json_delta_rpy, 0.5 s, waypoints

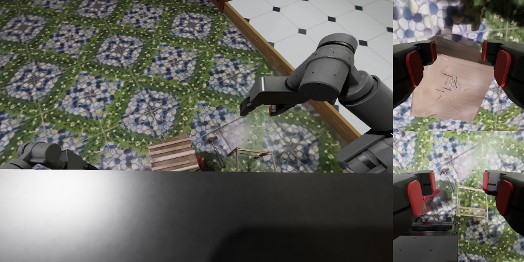R 560 -263 302, 28 0 -96, 0 -100 0, 106. L 308 527 -71, -9 -10 -99, -93 -36 12, 106. Base. Camera 137 -2 984, 43 0 -90, 1 -100 1

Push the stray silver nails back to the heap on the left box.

{"right": {"position": {"x": -0.1, "y": 0.1, "z": 0.1}}, "left": {"position": {"x": -2.3, "y": 7.1, "z": -4.0}, "rotation": {"roll": 0.0, "pitch": 0.1, "yaw": -3.6}, "grip": 0.99}}
